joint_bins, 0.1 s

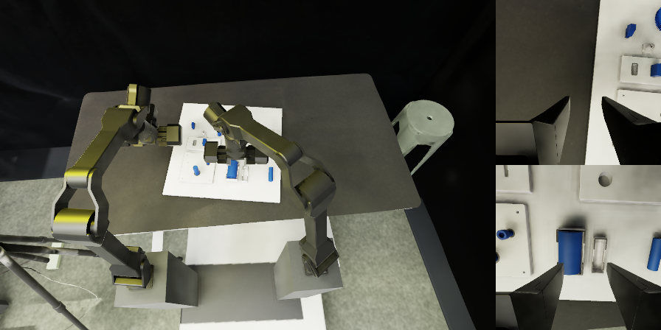R joints 35 109 88 -66 3 41, 307 -46 81, 8 -1 -100, -11 -99 0, 43. L joints -8 96 77 -48 -3 -4, 388 202 119, 38 -1 -92, -6 -100 -1, 32. Camera -115 -49 865, 47 -3 -88, -8 -100 0

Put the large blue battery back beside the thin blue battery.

128 132 132 126 126 130 130 130 123 125 128 128 129 94
